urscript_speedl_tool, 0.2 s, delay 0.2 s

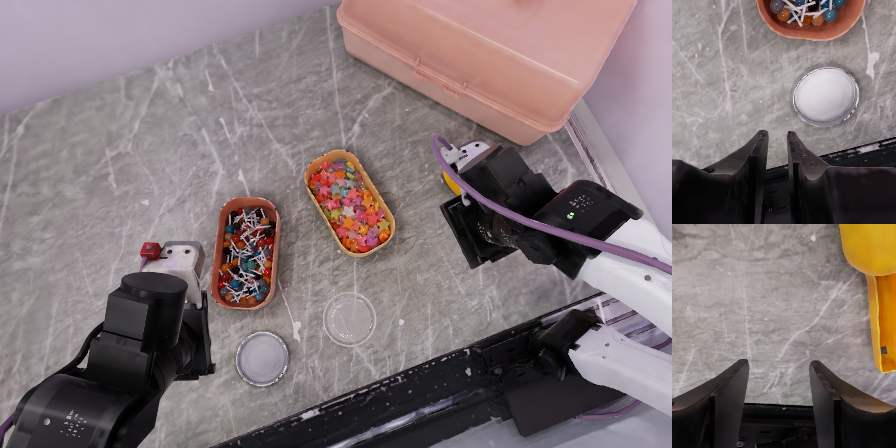R 209 656 132, -10 96 27, 89 -4 46, 44. L -191 595 -14, -1 93 37, 100 0 3, 16. Camera 752, -1 97 24, 100 1 0

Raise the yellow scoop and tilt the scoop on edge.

speedl(in_tool([-0.004, 0.083, 0.014, -0.02, 0.13, -0.20]), a=5) # right
rq_move(121) # right
speedl(in_tool([0.000, 0.000, 0.000, 0.00, 0.00, 0.00]), a=5) # left
rq_move(207) # left
